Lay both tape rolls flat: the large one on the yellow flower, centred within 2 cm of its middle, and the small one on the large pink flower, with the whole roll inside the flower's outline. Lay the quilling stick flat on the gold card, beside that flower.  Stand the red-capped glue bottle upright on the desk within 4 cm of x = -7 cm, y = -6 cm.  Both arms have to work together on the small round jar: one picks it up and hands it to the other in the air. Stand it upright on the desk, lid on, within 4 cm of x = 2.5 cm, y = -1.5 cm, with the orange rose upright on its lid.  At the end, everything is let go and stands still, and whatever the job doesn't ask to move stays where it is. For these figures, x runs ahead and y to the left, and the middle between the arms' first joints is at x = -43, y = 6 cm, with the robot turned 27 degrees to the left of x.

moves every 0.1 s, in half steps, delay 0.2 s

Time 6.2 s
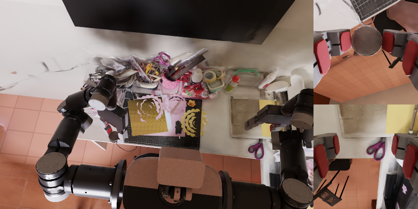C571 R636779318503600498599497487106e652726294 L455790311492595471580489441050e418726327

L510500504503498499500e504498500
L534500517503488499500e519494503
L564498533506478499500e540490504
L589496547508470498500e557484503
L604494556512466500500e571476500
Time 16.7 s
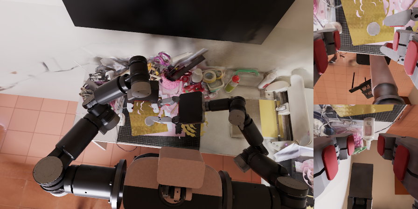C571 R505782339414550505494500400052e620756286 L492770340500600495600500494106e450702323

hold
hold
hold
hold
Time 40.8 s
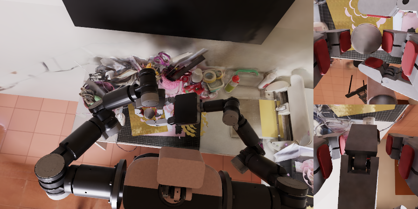C571 R499785338414550505494500400075e617757286 L499787339500600496600500494050e453714321

R496502500
R496502500
R496502500
R496502500
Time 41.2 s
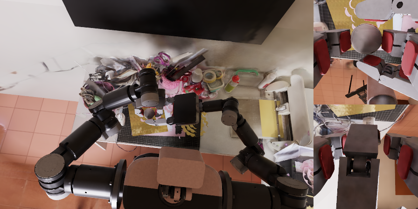C571 R499785339414550505494499400078e616757286 L499787339500600496600500494050e453714321

R496502500
R496502500
R496502500500500500487
R497502501500500500488
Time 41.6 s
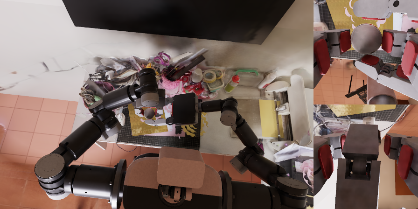C571 R498786338414550505494499400076e615757286 L499787339500600496600500494050e453714321

R496502500
R496502500
R497500501500500500490
R497500501500500500494
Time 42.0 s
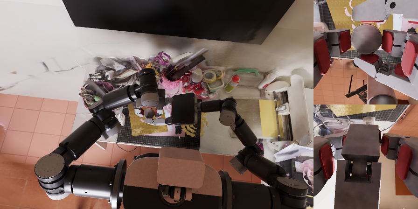C571 R497786339414550505494499400062e615757286 L499787339500600496600500494050e453714321

R497500501502500501496
hold
R500502500500500500513
hold
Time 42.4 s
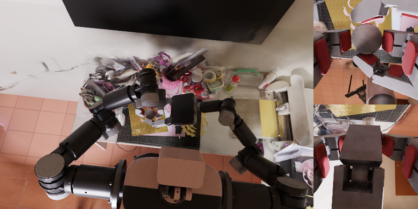C571 R497787338414550505494499400048e615757286 L500787339500600496600499494050e453714321

R500500500500500500506
hold
R500500500500500500508
hold
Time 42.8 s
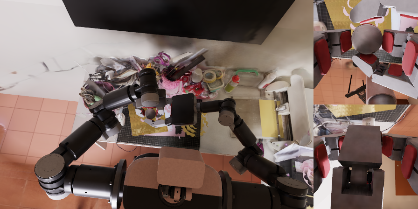C571 R497787338414550505494499400050e615757285 L500787339500600495600499494050e453714321

R500500500500500500508
hold
R500500500500500500507
hold
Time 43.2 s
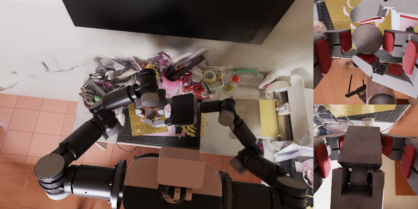C571 R497787338414550504494499400049e615758285 L500787339501600495600499494050e453714321

R500500500500500500508
hold
R500500500500500500507
hold
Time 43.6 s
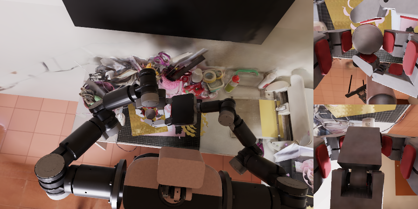C571 R497787338414550505494499400047e615758285 L500787339501600496600499494049e453714321

R500500500500500500506
hold
R500500500500500500505
hold
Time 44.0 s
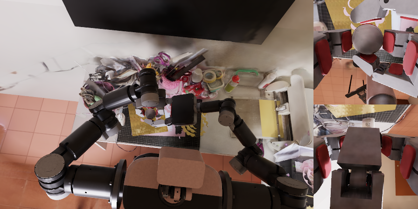C571 R497788338414551505494499400045e615758285 L500786339501600496600499494049e453714321

hold
R500500500500500500506
hold
R500500500500500500506
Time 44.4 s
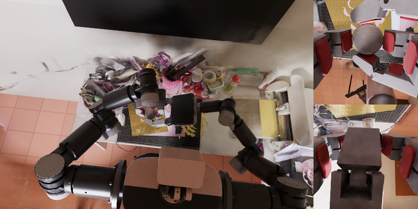C571 R497788338414551505494499400047e615758285 L500786339501600496600499494050e453714321

hold
R500500500500500500508
hold
R500500500500500500509
